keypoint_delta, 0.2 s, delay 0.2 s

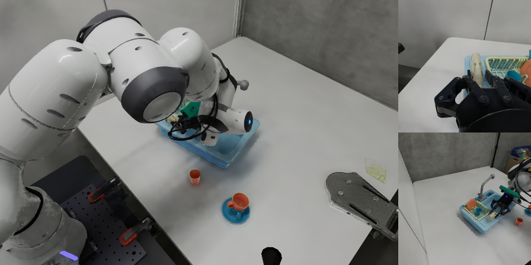R -84 746 743, -72 48 50, 57 0 82, 42. Camera 878, 0 74 67, 100 -1 0

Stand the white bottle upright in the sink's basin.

R500499499503500505497500497
